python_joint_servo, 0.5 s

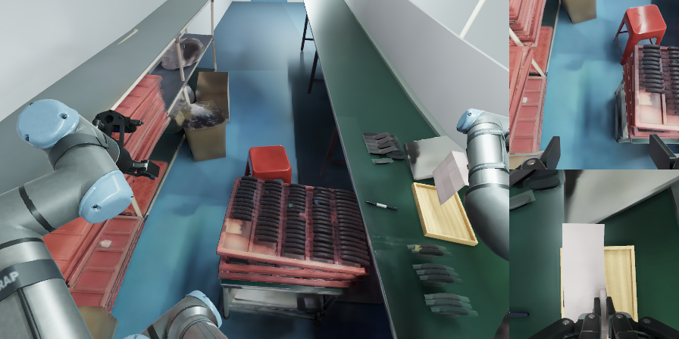R joints -115 -133 -47 -80 93 -15, 703 -759 249, 19 -3 -98, -17 -98 0, 9. L joints -44 -54 -111 -85 71 41, 376 376 421, 47 1 -88, 3 -100 1, 88. Camera -60 53 931, 69 3 -72, 7 -100 3
right.servo_j([-2.002, -2.317, -0.816, -1.395, 1.621, -0.256])
right.gripper.move(0.009)
left.servo_j([-0.768, -0.942, -1.933, -1.479, 1.238, 0.707])
left.gripper.move(0.088)

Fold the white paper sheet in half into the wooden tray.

right.servo_j([-2.134, -2.312, -0.842, -1.382, 1.649, -0.405])
right.gripper.move(0.000)
